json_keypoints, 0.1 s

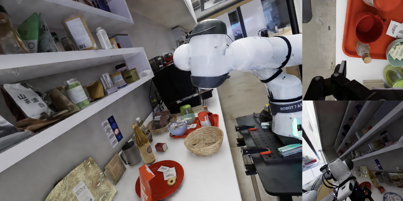R 327 -326 250, 15 -19 -97, 99 8 14, 88. Camera 236 756 552, 40 -89 -20, -88 -31 -37
{"arm": {"points": [308.9, -303.7, 367.0, 273.1, -330.4, 243.1, 380.2, -322.0, 257.8]}}

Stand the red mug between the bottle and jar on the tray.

{"arm": {"points": [308.1, -305.8, 367.1, 272.3, -332.2, 243.2, 379.3, -323.9, 257.9]}}
